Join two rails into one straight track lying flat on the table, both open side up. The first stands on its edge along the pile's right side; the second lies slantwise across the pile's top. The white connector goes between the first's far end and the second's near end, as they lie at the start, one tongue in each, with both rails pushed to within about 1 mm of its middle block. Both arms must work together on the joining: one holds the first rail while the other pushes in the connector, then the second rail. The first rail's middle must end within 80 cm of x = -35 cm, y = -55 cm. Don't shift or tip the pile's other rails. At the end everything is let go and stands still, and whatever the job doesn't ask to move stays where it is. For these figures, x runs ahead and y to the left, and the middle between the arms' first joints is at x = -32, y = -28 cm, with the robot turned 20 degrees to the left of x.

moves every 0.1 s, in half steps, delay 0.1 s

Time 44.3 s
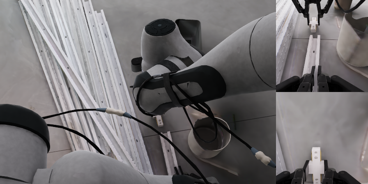C565 R516716336504598483598500522033e572570282 L531716293485561578598499520009e461586259

R508504501 L497502494
R508504499
R508504499
R508502497
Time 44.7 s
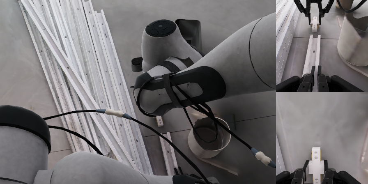C565 R516717337503599484598501522033e572570282 L531716292483562577598500521009e462586259

R506498497
R504496498
R502494500
R502492500
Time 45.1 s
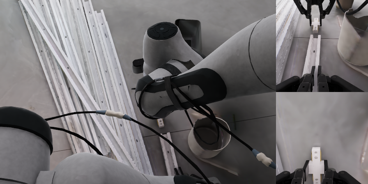C565 R517718336503599484598501522033e572570282 L531716292482562577598501522009e462587259

R502492500
R502492500
R502494500
R502496498
R504498496
R502500498
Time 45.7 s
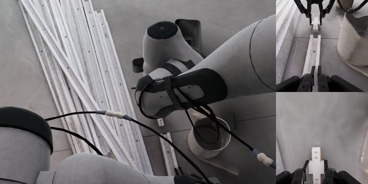C565 R517717337503599485598500522033e572570282 L531716292482562577598501522009e462587259

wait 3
R501502494
R505502489500502500490 L498502502502502498491
R507502485
R506502483 L498504502502504498491
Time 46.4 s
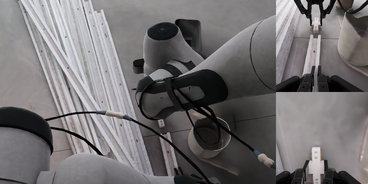C565 R517717336503599484598500522033e572569281 L531716292482562577598501522009e462587259

R504500483500504500490 L498504502
R505500485 L498504502
R501500486 L498504502
R499500488 L498504502
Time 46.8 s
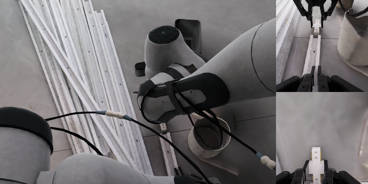C565 R519718333504599484598499521033e572569280 L531716292482562577598501522009e462587259

R497498488 L498504502
R497498488 L498504502
R497498488 L500504502e499494488
R497498488 L500504502e499494488
